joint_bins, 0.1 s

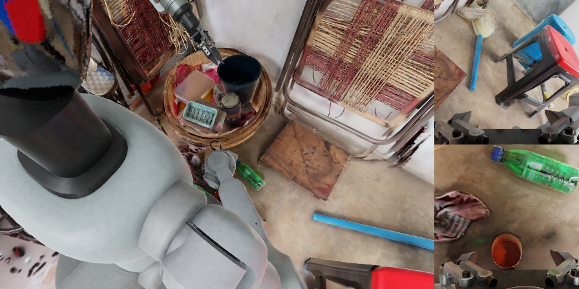R joints -48 64 -28 106 102 -39 82, 282 -50 136, 15 3 -99, 14 -99 -1, 97. L joints 109 51 -47 -84 -114 19 69, 469 114 569, -12 -84 -53, -72 -29 63, 97. Camera -28 -249 1122, 40 30 -86, 60 -80 0

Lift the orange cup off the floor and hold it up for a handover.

128 129 128 126 129 128 129 255 130 129 127 129 128 127 129 255
